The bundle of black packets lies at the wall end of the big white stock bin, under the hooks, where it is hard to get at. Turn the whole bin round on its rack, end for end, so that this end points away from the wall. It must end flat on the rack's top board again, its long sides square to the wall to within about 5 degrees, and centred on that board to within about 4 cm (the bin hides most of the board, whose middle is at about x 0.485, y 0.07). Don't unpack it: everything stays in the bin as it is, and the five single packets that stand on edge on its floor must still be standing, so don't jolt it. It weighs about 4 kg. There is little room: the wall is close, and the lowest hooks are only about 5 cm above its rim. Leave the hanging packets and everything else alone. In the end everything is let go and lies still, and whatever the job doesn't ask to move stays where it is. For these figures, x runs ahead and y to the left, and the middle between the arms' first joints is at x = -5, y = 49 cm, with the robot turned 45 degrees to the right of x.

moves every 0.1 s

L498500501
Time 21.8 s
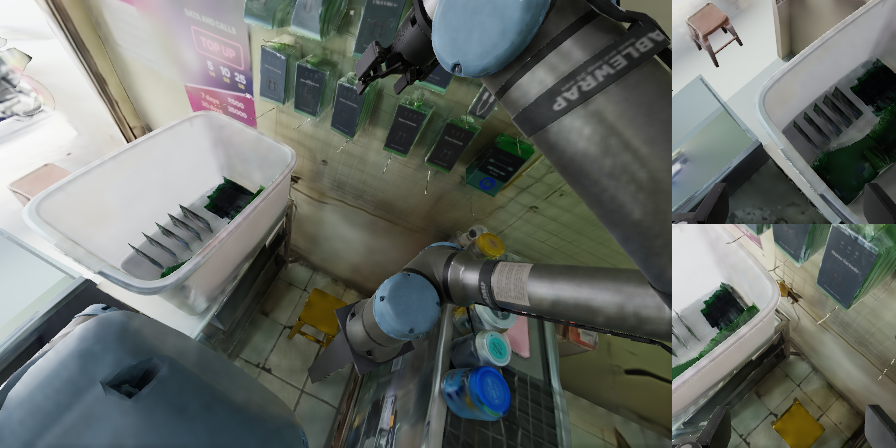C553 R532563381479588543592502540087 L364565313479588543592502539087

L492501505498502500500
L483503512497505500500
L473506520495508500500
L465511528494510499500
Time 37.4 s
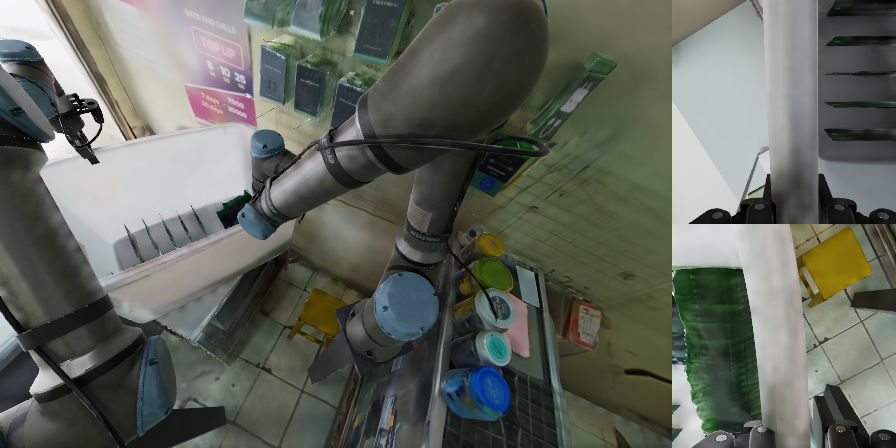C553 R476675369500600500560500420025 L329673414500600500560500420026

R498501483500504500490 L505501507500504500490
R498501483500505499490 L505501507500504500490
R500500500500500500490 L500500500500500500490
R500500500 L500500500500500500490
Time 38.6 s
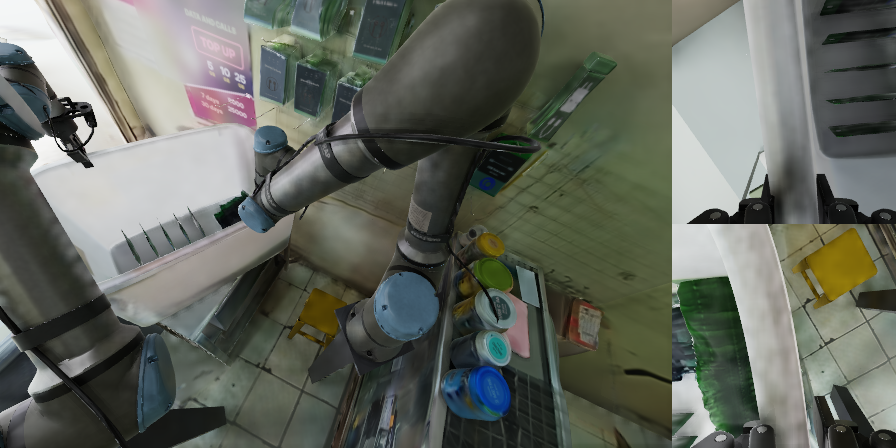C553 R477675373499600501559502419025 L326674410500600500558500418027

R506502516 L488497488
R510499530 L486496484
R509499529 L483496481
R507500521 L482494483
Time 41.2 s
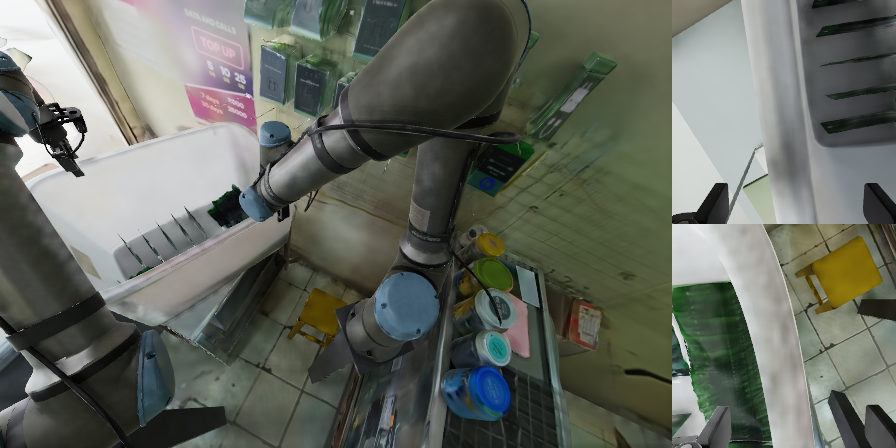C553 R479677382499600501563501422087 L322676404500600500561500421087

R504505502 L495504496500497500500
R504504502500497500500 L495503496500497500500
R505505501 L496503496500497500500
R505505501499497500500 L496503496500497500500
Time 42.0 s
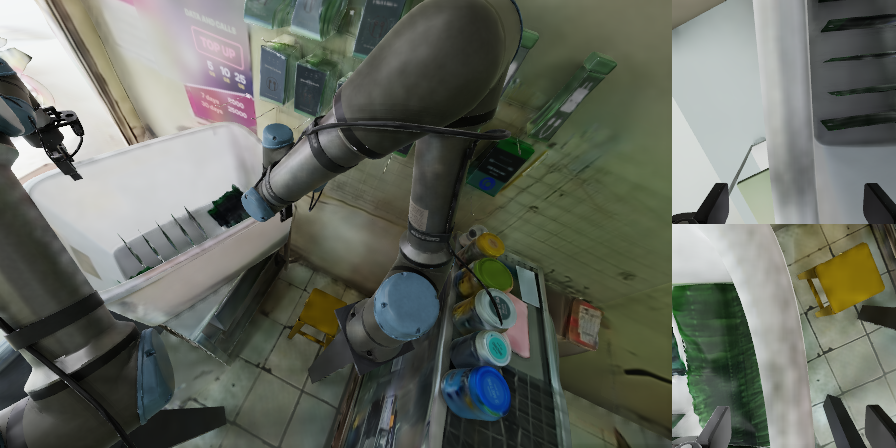C553 R480679384499600501566501425087 L320678402501600500565500424087

R503503500499499500500 L497502497
R504503500 L497502497500498500500
R503502500 L498501498
R502502500500499500500 L498501498
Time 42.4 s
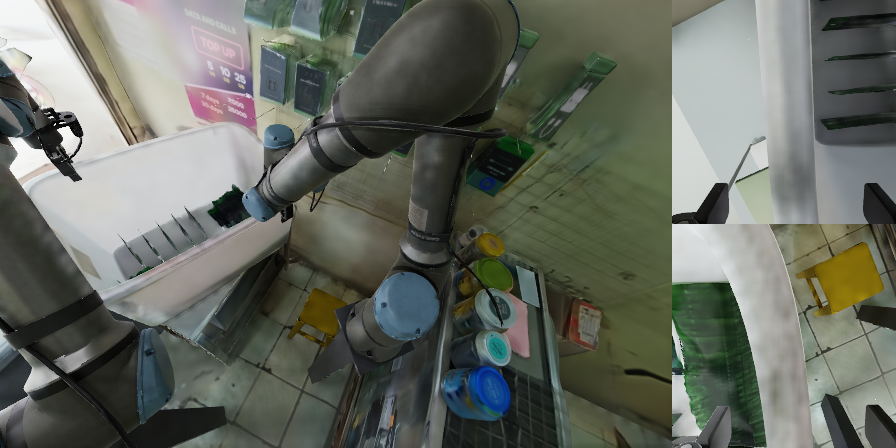C553 R481680384499600500567500426087 L319678401501600500567500425087

R502502501 L498501498499498500500
R503502501500498500500 L497502498
R504503501 L497502498
R503503500 L497501499500499500500
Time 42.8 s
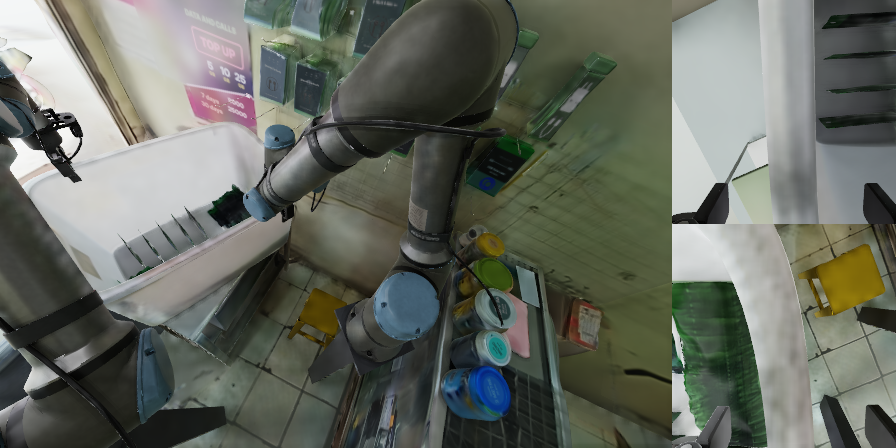C553 R481680384499600500569501427087 L319679400501600500568499427087

R503503500500499499500 L497501499
R503502501 L498501499501498500500
R503502501 L498501499
R502502500
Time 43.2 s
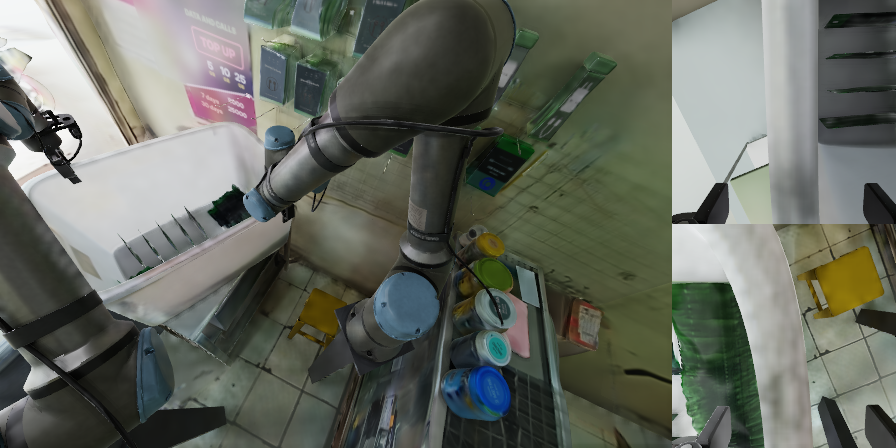C553 R482681384500600500569500428087 L318680400501600500569499428087

L499498500
L499498500
L499498500
L499497500
L500498501
hold
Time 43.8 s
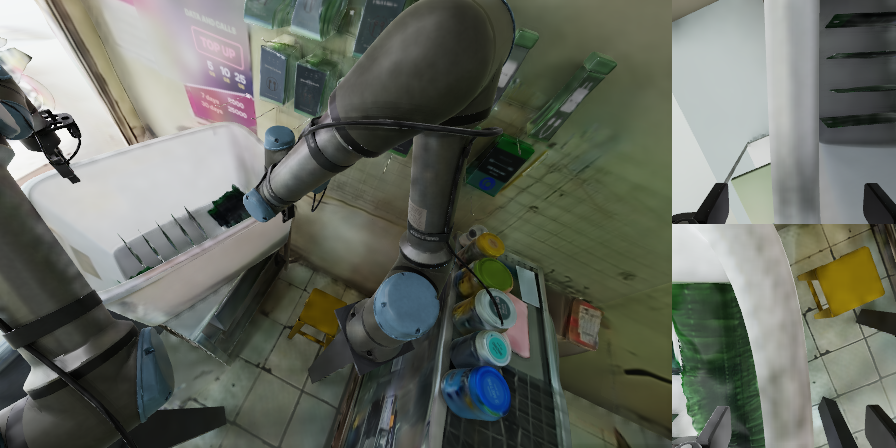C553 R481681384500600500569500428087 L318680400501600500569500428087

hold
hold
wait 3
R500500500500500500460 L500500500500500500460
R500500500500500500460 L500500500500500500460
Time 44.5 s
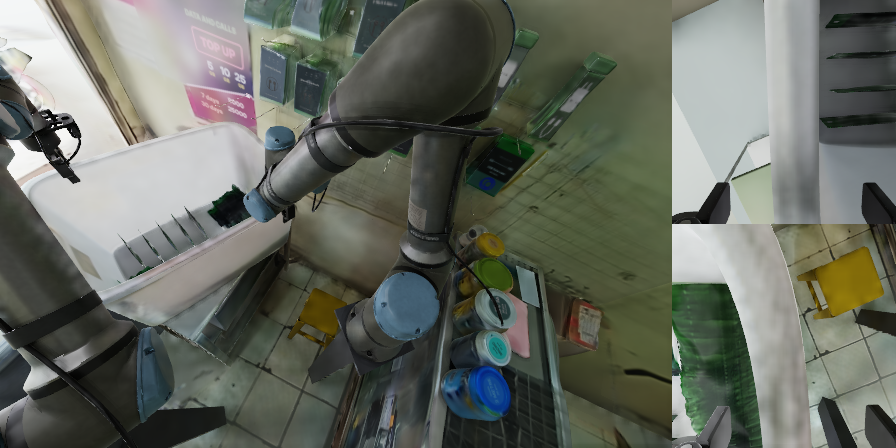C553 R482681384500600500569500428080 L318680400501600500569500428077

R500500500500500500460 L500500500500500500460
R500500500500500500460 L500500500500500500460
R500500500500500500460 L500500500500500500460
R500500500500500500460 L500500500500500500460
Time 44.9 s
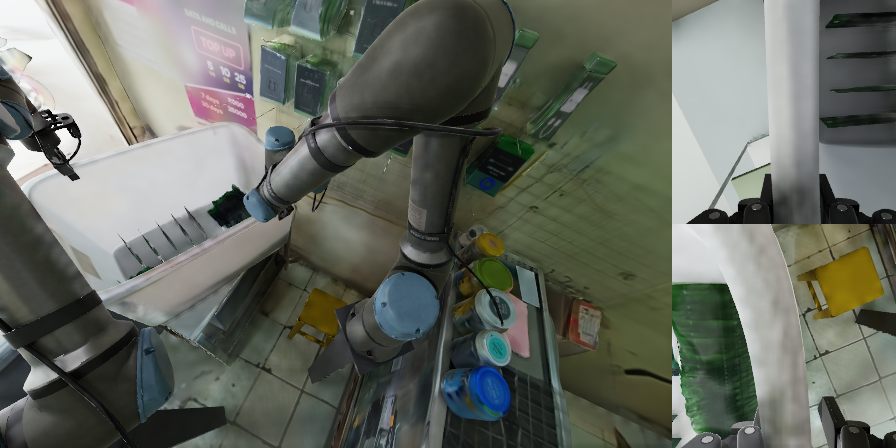C553 R482681384500600500569500428031 L318679400501600500569500428027

R500500500500500500463 L500500500500500500472
R501498500500500500475 L500500500499500500475
R500498500500500500475 L500500500499500500475
R500498500500500500475 L500500500500500500475
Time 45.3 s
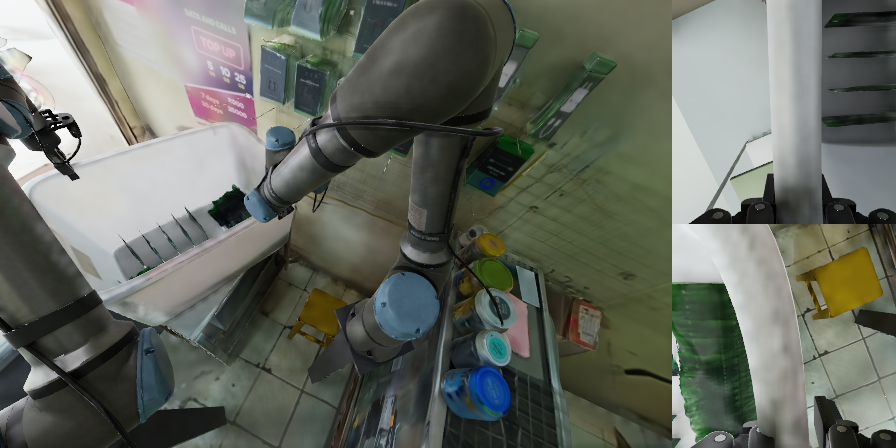C553 R482681384500600500569500428026 L318679400501600500569499428025

hold
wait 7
R500498500
R500497500 L499498500
R500496500 L499497500
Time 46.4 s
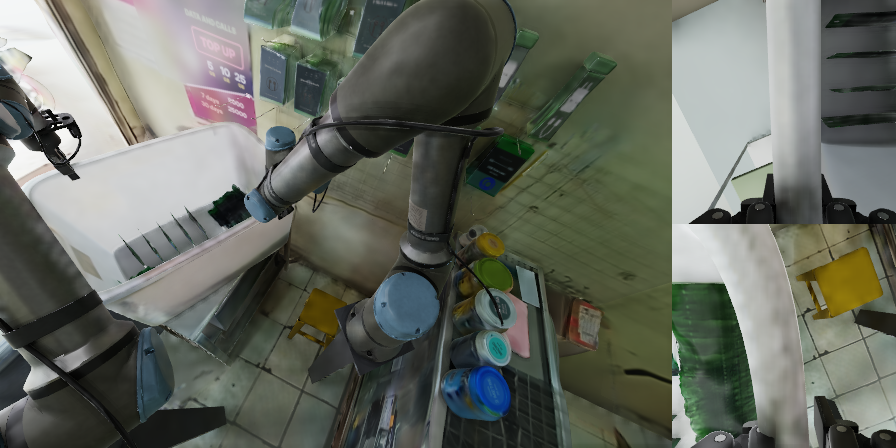C553 R482681384500600500569500428026 L318679400501600500569500428025

R500495500 L499496500
R500494500 L498494500
R499492501 L498492500
R499488501 L498486500
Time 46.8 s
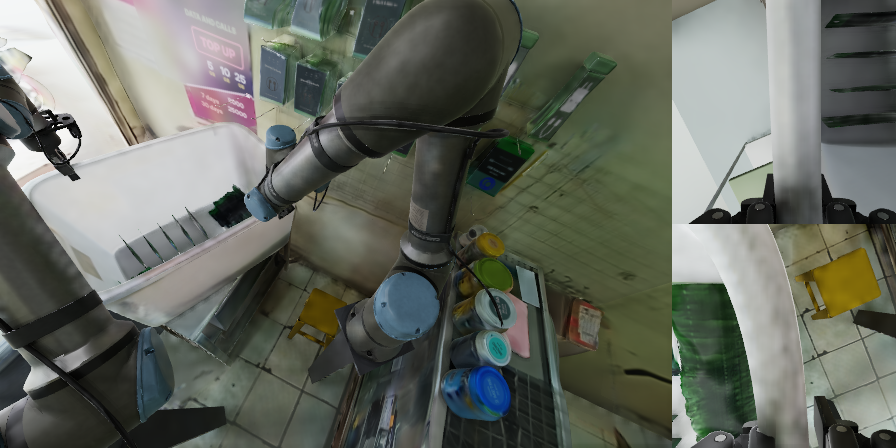C553 R483680384500600499569499428026 L319679399502600500569499428025

R498483501 L497480501
R498482501 L496479502
R497488502 L496485502
R497494502 L496490502
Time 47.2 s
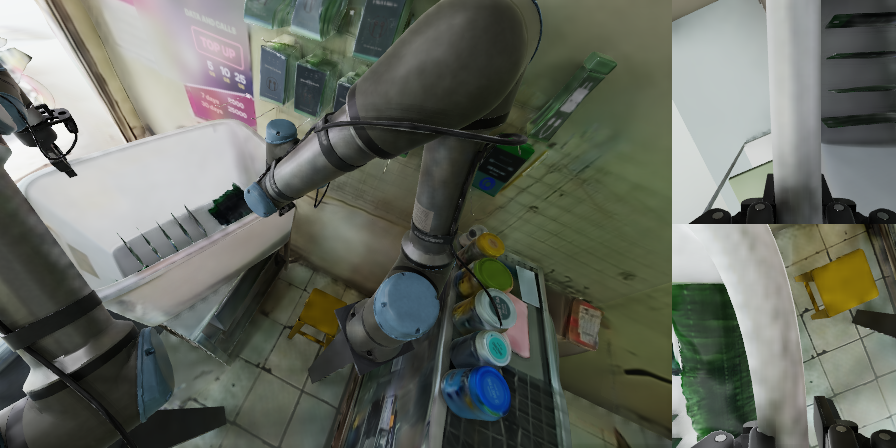C553 R483676383500600500569499428026 L319675399502600499569498428025

R497496502 L496492502
R497497502 L496493502
R497497502 L496493502
R497497502 L496493502
R497497502 L496493502
R497497502 L496493502
R498497501 L497494501
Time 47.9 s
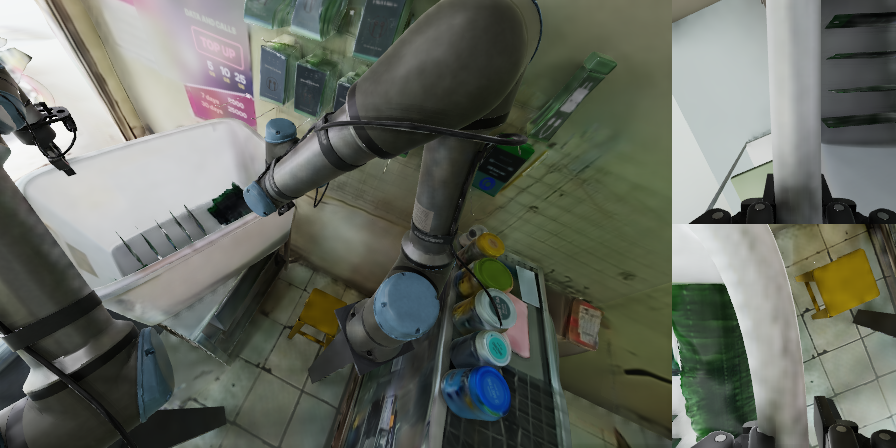C553 R483676384500600500569500428026 L318674400501600500569499428025

R499498501 L498497501
L498498500
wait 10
R500500499 L499500500
R500500498 L499499501
R500500495500501500490 L500499503500501501490
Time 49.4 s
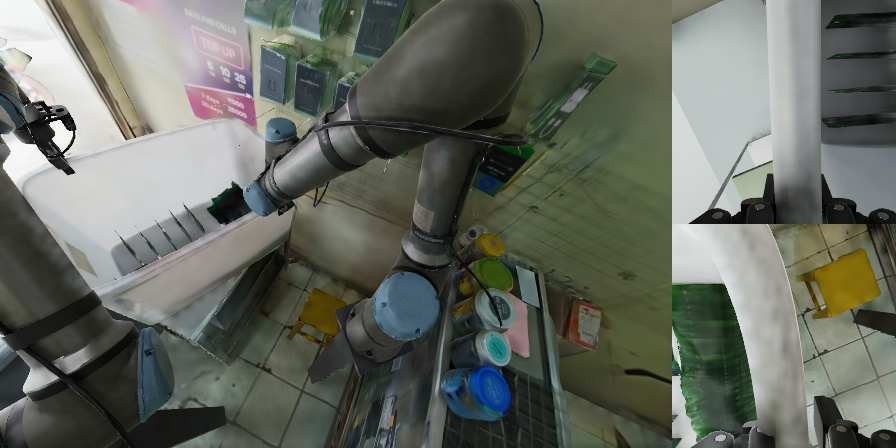C553 R482675384500600500569500428026 L318673400501600500569500428025

R501500492 L501500505500502501490
R503501488500503500490 L503501508499504500490
R503501485500504500490 L505502510500505500490
R503501483500505500490 L506503511499505500490
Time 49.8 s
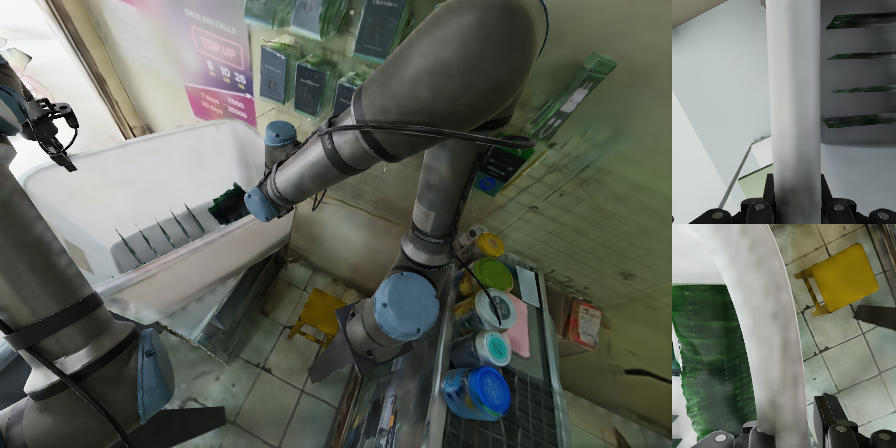C553 R482675380499600500566500425026 L319673403500600500566500425025

R503500482500505500490 L506503510500505500490
R502500483500505500490 L507503511499505499490
R502500482500505500490 L507503510500505499490
R502501482500505500490 L507503511500505500490
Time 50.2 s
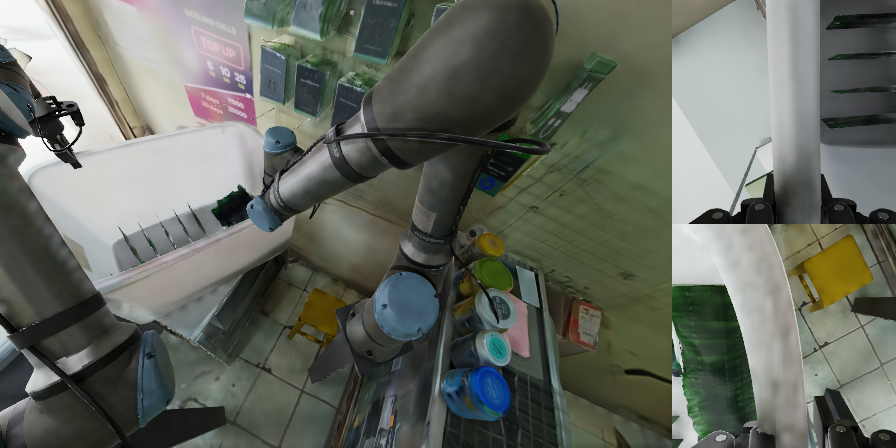C553 R483675374499600500561500421025 L321673407500600500561500421025

R503501483500504500490 L507504510500505500490
R501501483500504500490 L507503511500505500490
R501500483500504499490 L507503510499505500490
R501501482500505499490 L508503510499505500490
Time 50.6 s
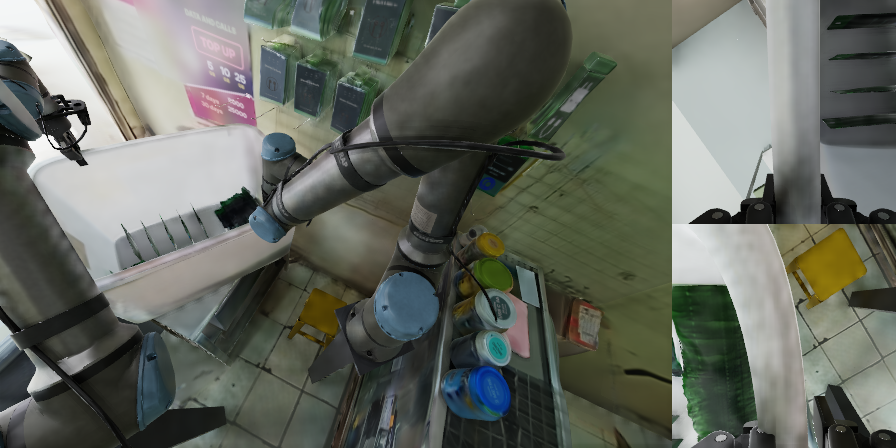C553 R483675369500600500557500418025 L323672411500600500556500417026

R501501482500505500490 L509503511499505500490
R500500500500500500490 L500500500500500500490
R500500500500500500490 L500500500500500500490
R501502517500497500490 L494500494
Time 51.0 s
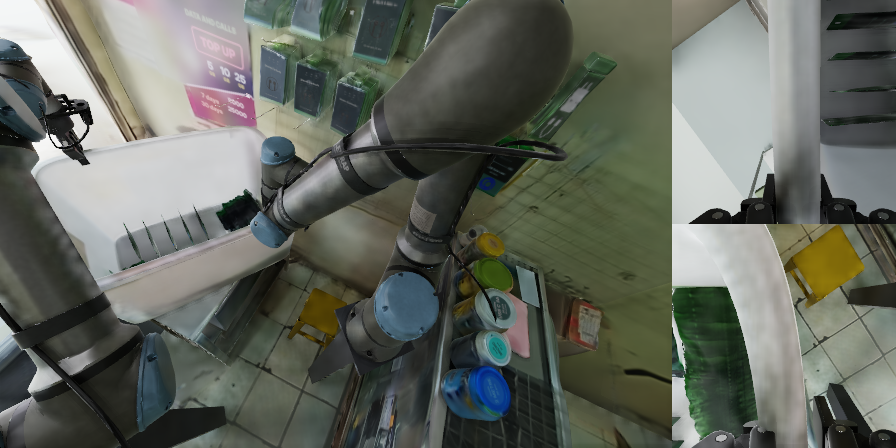C553 R482676366499600501555501416025 L324672412500600500555500416025

R502499517 L495499495
R504499523 L493502488
R501500513 L495500492
R500501514 L497500496
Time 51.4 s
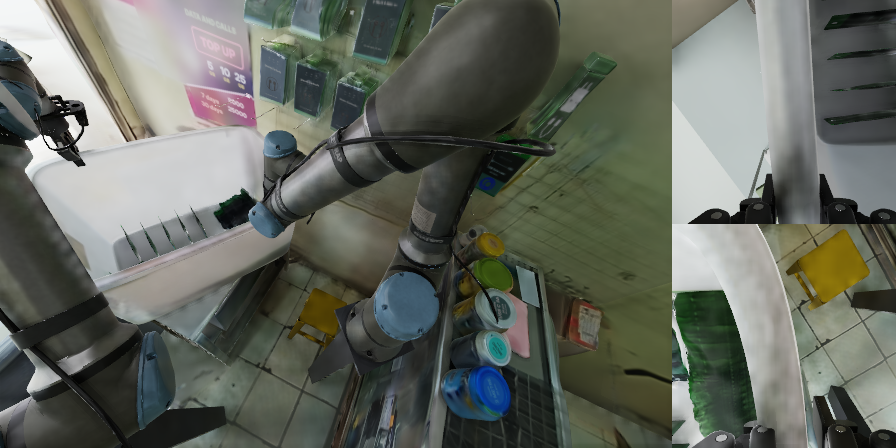C553 R483676372499600500557501418025 L322672409500600500555500416026

R501500515 L497500495
R502499521 L497500495
R500499515 L496500492
R502497525 L494500491
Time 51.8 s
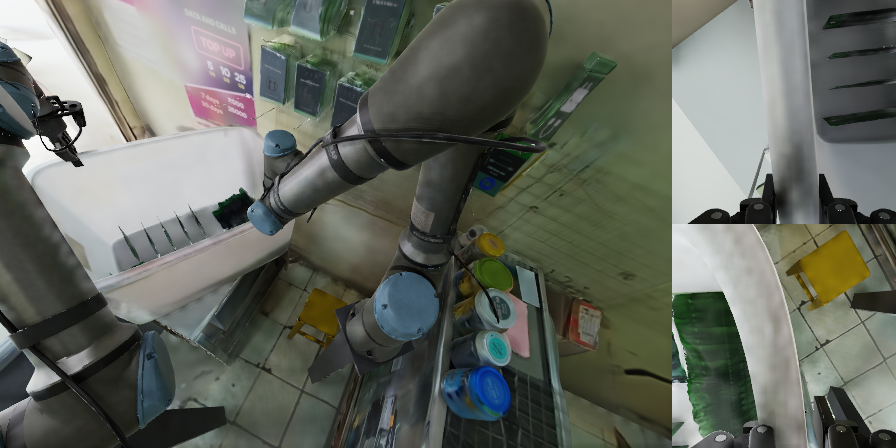C553 R483676376499600500557501418026 L321672408499600501555501416027

R502497528 L492500486
R500501513 L492501487500500500473
R501500515 L495501492500500500473
R502500509500500499540 L497501496500500500540
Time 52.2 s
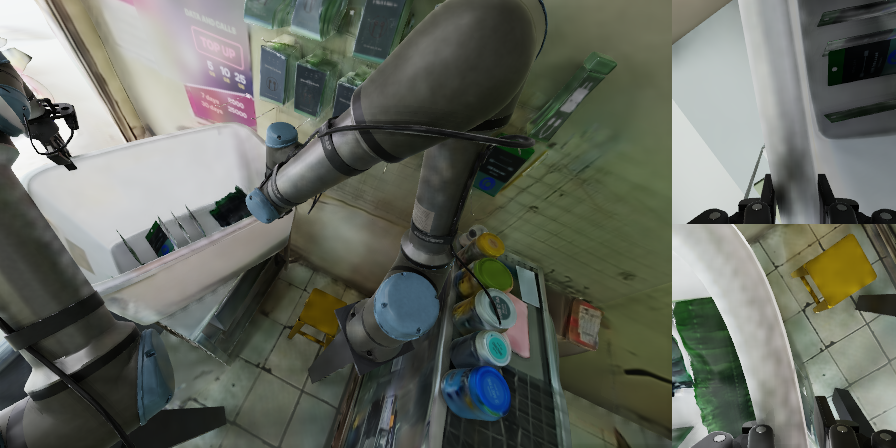C553 R483676382499600500557501418026 L319672404500600501555501416028

R503500510500501499540 L499501499500500500540
R501501500500500499540 L499501499500500500540
R499501500500500500540 L502503499499500500540
R500501500500500500540 L503504498499501499538
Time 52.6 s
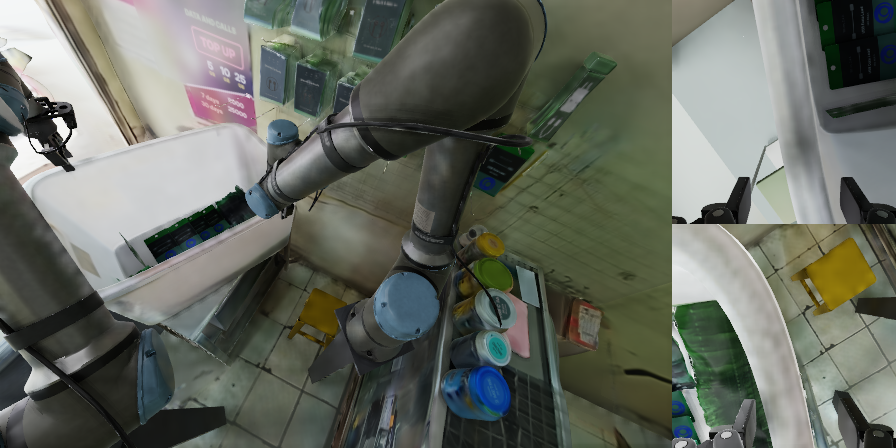C553 R484676383500600500556500417064 L318672404499600501555502416068

R500501500500500500530 L503504498499501499525
R500501500500500500517 L502504499499501499512
R500501499500500500505 L501504499
L501503499
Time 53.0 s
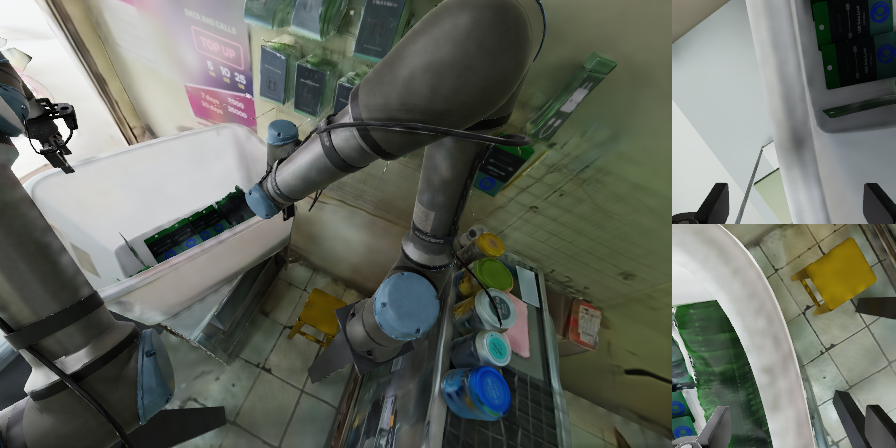C553 R483676383500600501556501417088 L318672404500600500554500416087

hold
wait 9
R499502500500498500500 L500502499500498500500
R499504499500497500500 L500505499500496500500
R499506499500496500500 L500507499500495500500
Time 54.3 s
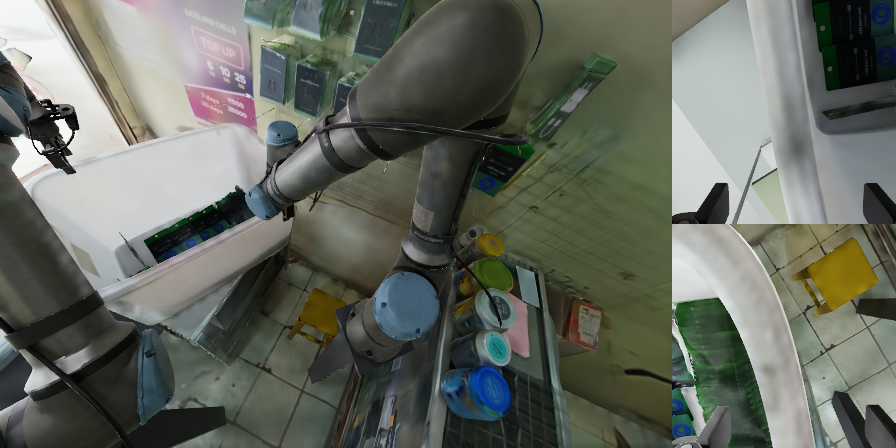C553 R483676383500600501558501419088 L318673404500600500557500418087

R499505498499497500500 L500507499500496500500
R499505498499497500500 L500506498500496500500
R499504498 L500506498500497500500
R499504500500497500500 L500506498500497500500
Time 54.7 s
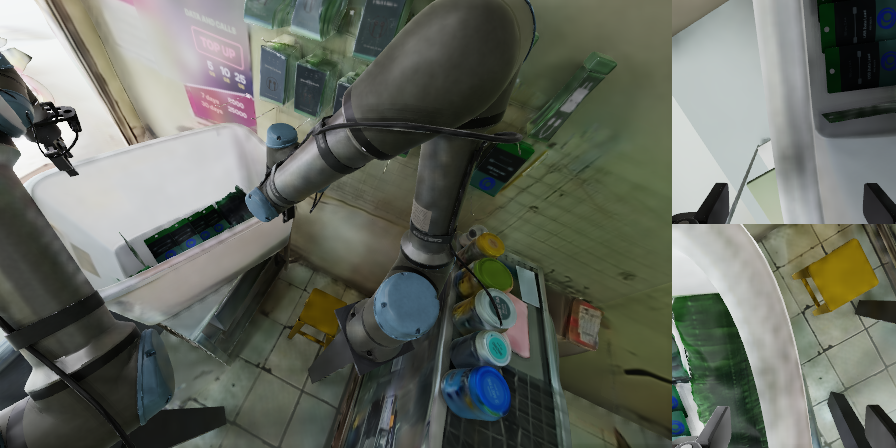C553 R483678383500600500561500421088 L319675403500600500560500420087

R499504499 L500505499500497500500
R500504499 L500505499500497500500
R500503499500498500500 L499505499
R500503499 L499504499500498500500
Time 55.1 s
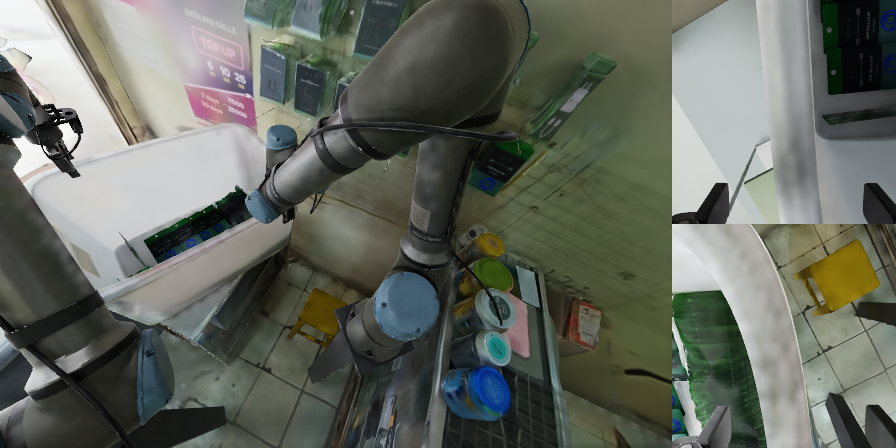C553 R483679382499600500563500422088 L319677403500600500562500422087

R500503499 L499504499
R500503499500499500500 L500504498500497500500
R500503499500498500500 L500504498
R500503499 L499503498
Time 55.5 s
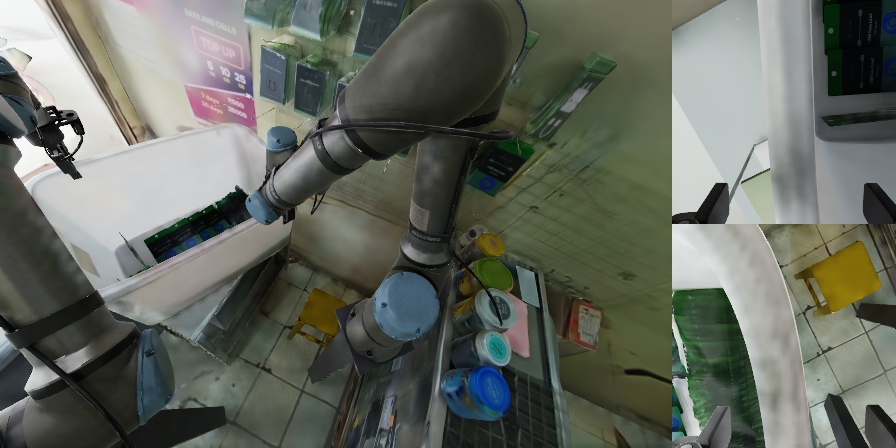C553 R483680382499600500564501424088 L319678403500600500564500423087

R500503499 L499502499500498500500
R500502499499499499500 L499503499
R499503499 L500504499
R499503499499498500500 L499504499500498500500
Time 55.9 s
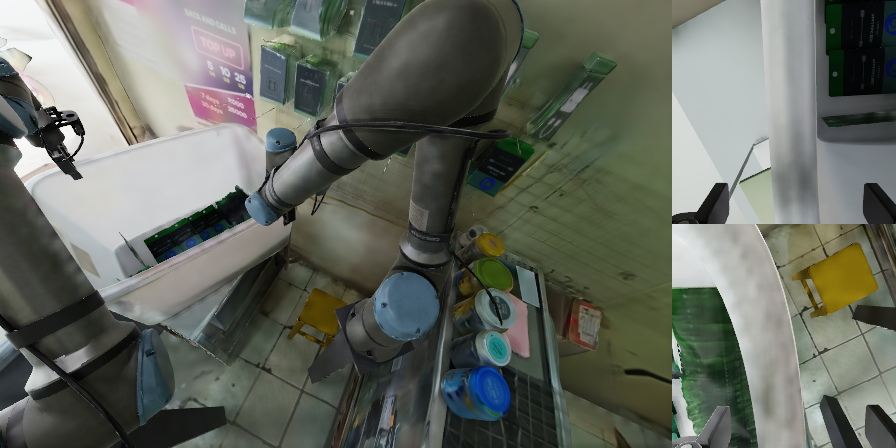C553 R483681381500600499565499424088 L319678403500600500566500424087

R497502501 L500503499
R498501501500498501500 L500503499
L500502499
hold
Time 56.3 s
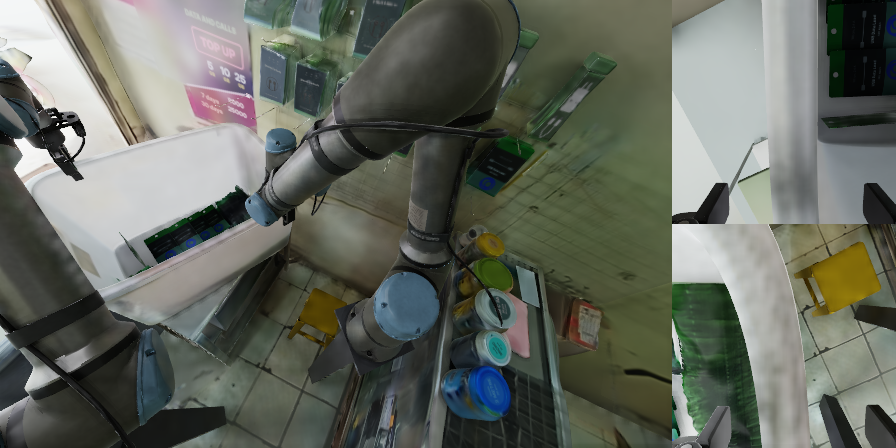C553 R482681381500600500567500426088 L319679403500600500567501425087

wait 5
L499500500
L498500501
R499499500500500500460 L499500501500499500460
R499499500500500500460 L499499501500499500460
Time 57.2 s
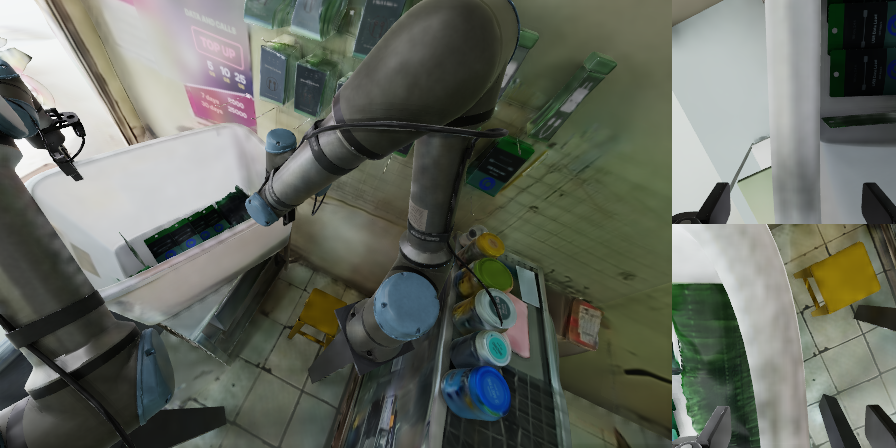C553 R483681381500600499567500426080 L319680403500600500567500426077

R500499500500500500460 L500499500500499500460
R499499500501500500460 L500499501500500500460
R499499500501500500460 L500499501500500500460
R499499500501500500460 L500499501500500500460
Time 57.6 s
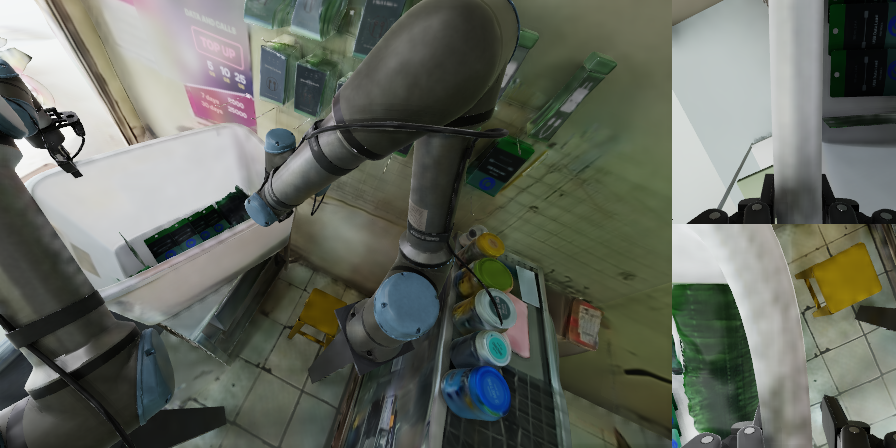C553 R482681382500600500567500426031 L319679403500600500567500426027

R501500499500500500463 L500500500500500500472
R501500500500500500475 L501500500500500500474
R501500500500500500475 L501500500500500500474
R501500499500500500475 L501500500500500500474
R501500499
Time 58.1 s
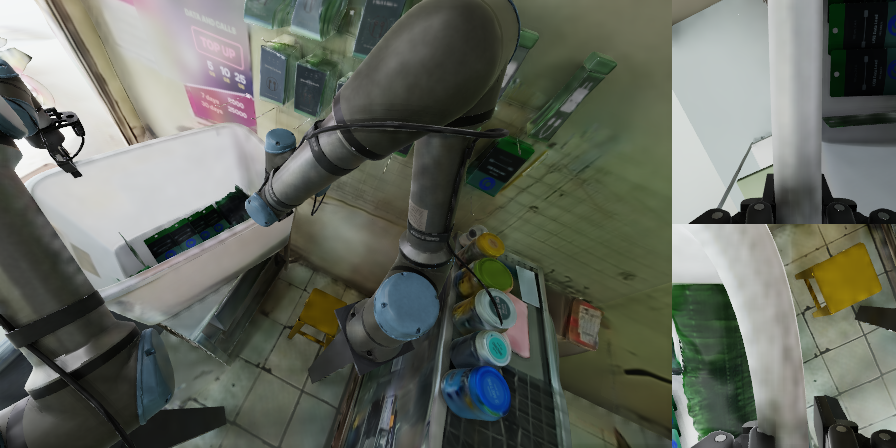C553 R482681382500600500567500426026 L319679403500600500567500426026

R501500499
R500501500
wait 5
R500500500 L500499500
R500499500 L500498500
R500498500 L501497500
R500496500 L501496500
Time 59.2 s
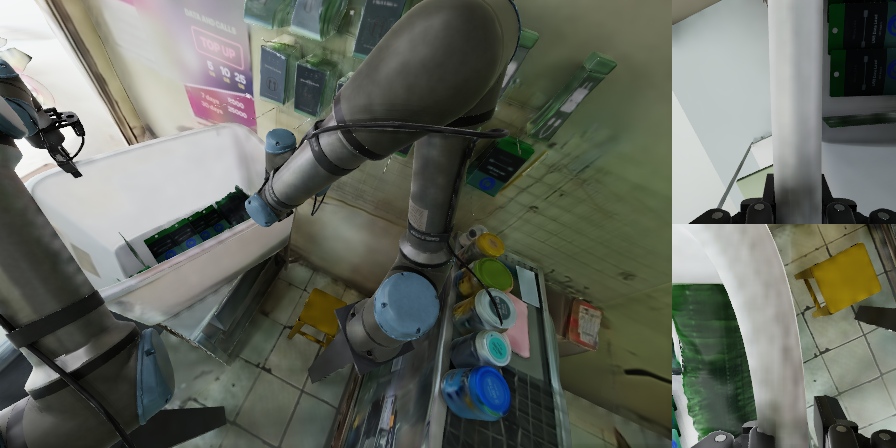C553 R483681381500600500567500426026 L319679402500600500567500426026

R500495500 L500494501
R499493501 L499492501
R498488502 L498486502
R498483502 L498480502
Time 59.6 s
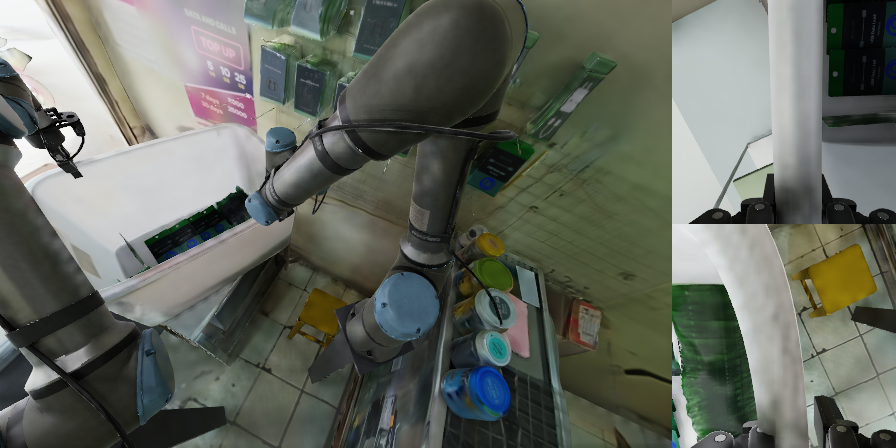C553 R483679381501600499567499426026 L319678402501600499567499426025

R497481502 L497478503
R497487503 L497483504
R496493503 L497489504
R497497503 L497492504
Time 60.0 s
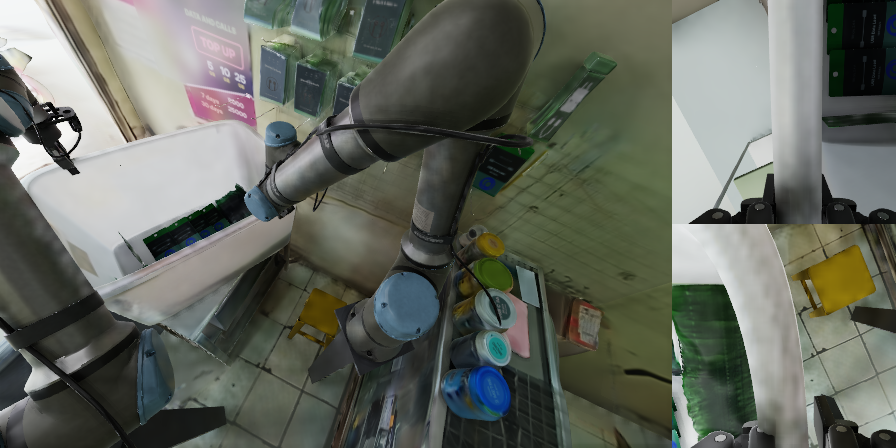C553 R483676381501600499567499426026 L319675402501600499567499426025

R497497502 L497492503
R497497502 L497492503
R497497502 L497492503
R497497502 L498494503
R498498502 L498496502
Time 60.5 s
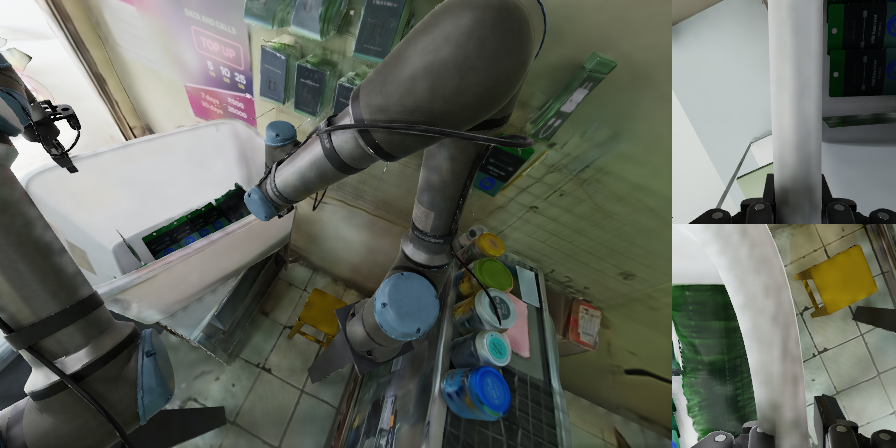C553 R483676381500600500567500426026 L319674402500600500567500426026

R499499501 L499498501
hold
hold
R500499499 L500500501
R500499498
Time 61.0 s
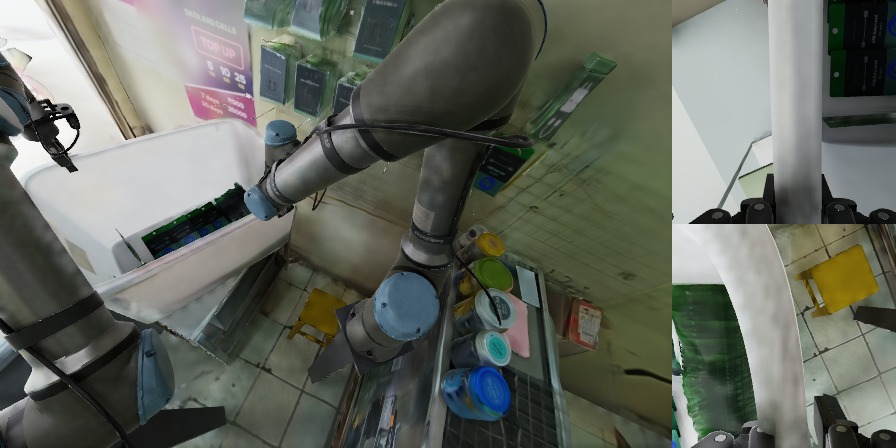C553 R482675382500600500567500426026 L319673403500600500567501426026

R500500497 L501500502500501500490
R501502496499501499490 L502502501
R502502495 L502502501
R502502495 L503502502
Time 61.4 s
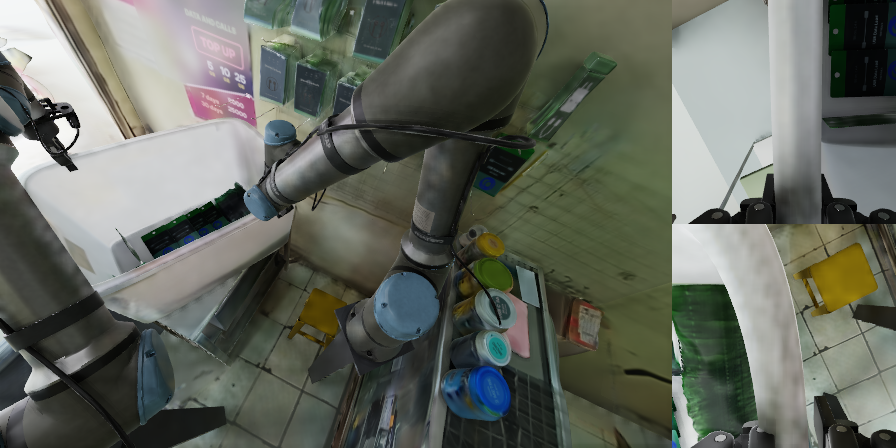C553 R482675381500600500566500425026 L319673403499600501567501426026

R501501496 L502502502500501499490
R502501496500501500490 L503503501
R502502496 L503503500
R502502497 L502504499
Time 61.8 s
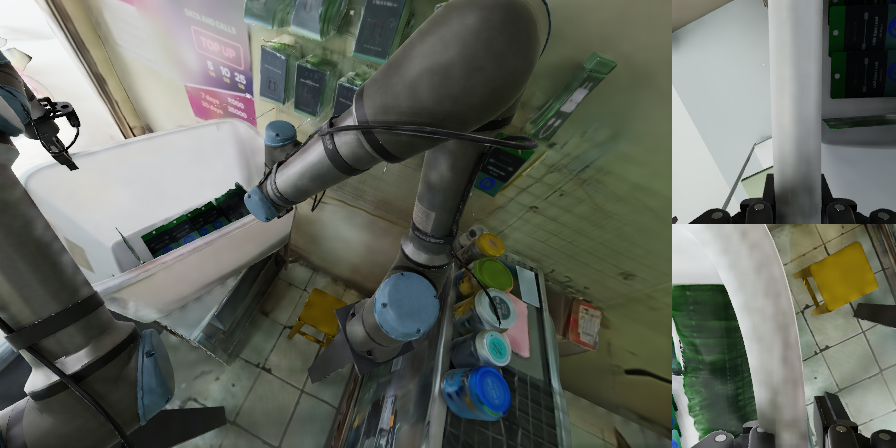C553 R482675380499600500565500424026 L319673404500600501566501425026

R502502498 L502503499
R502502498 L502503499
R502502498 L502503499
R501502498 L501503499
R501501499 L501502500
hold
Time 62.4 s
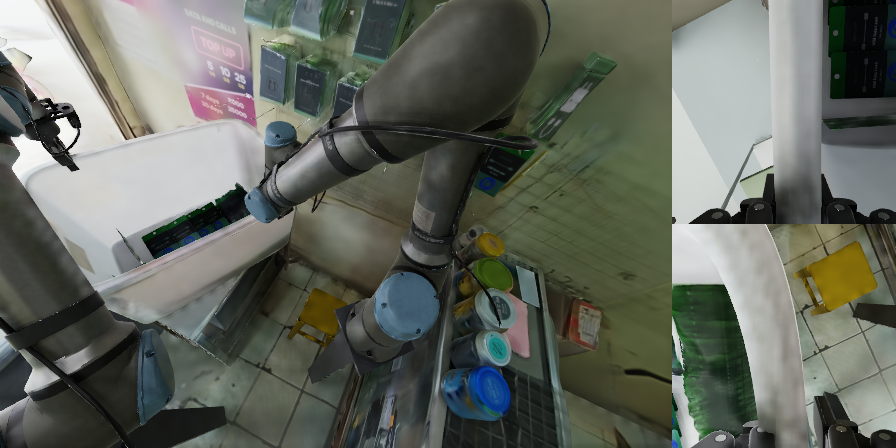C553 R483675380500600500565500424025 L319673404500600501566500425026

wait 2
R500500499
R501500498 L501500502500501500490
R501500497 L501500502
R500500498 L501500502
R499500498500501500490 L500499501
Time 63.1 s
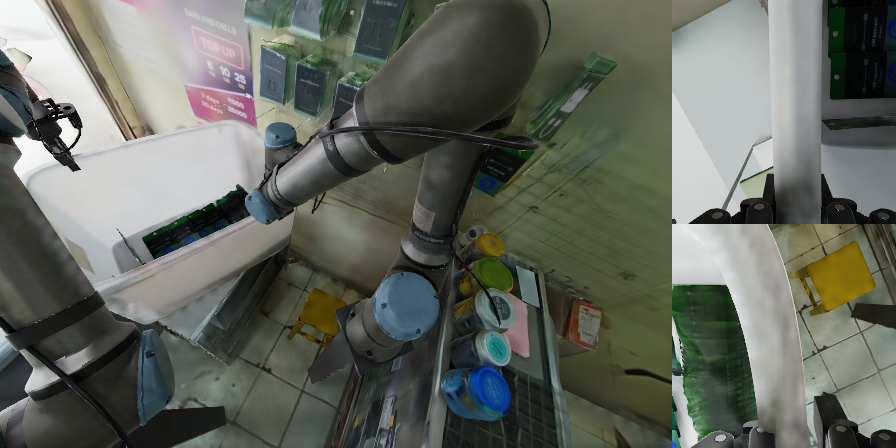C553 R483675379500600500565500424026 L320674404500600500566500424026

R500499498 L500499502500501500490
R500499497 L501500502
R500499498 L501501502
hold
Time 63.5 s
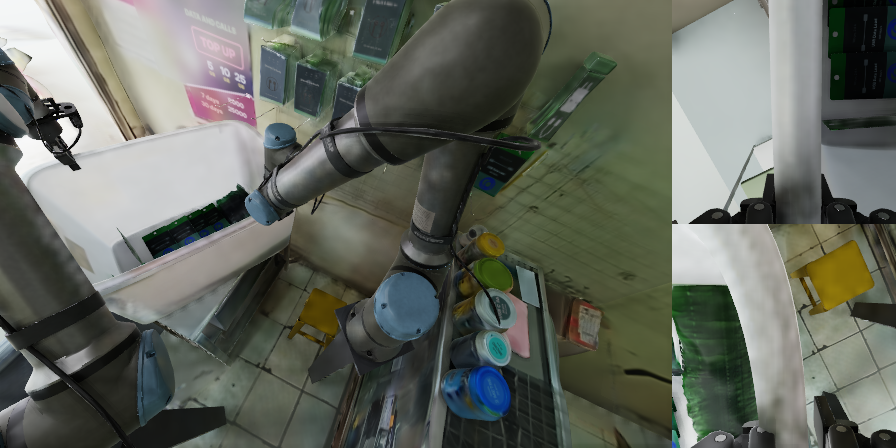C553 R483675378500600500565500424026 L320673405500600500565500424026

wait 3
R500500499500501500490 L500500501
R500500498 L501500501500501500490
R500500497 L501500502
R500500498
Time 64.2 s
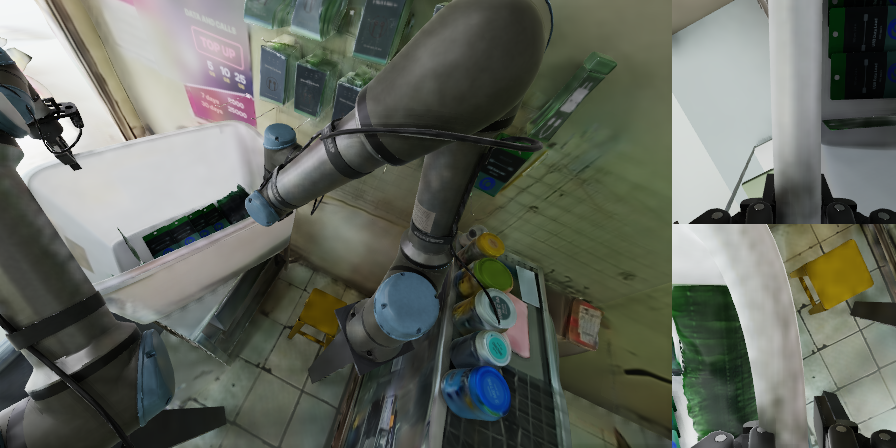C553 R483675377500600499564500423026 L320674405500600500564500423026

R500500498500501500490
R500500498 L501499502500501500490
R501500497 L501499502
R501500498 L501500502
